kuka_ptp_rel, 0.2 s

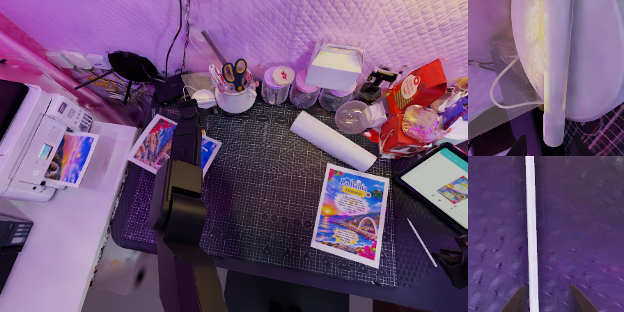R joints -5 75 57 -110 -59 -12 25, 259 -363 38, 39 19 -90, 47 -89 1, 25. L joints 49 -28 -29 27 -48 -19 -9, 658 493 69, 75 34 -57, -57 -13 -81, 27. Camera 232 195 828, 30 12 -94, 15 -99 -8

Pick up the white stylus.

R: PTP_REL {A1 -0.01, A2 -0.72, A3 0.26, A4 0.94, A5 0.34, A6 0.23, A7 -0.27}
R: GRIP(25.4)
L: PTP_REL {A1 0.15, A2 0.10, A3 -0.03, A4 -0.37, A5 -0.11, A6 0.15, A7 0.11}
L: GRIP(27.5)
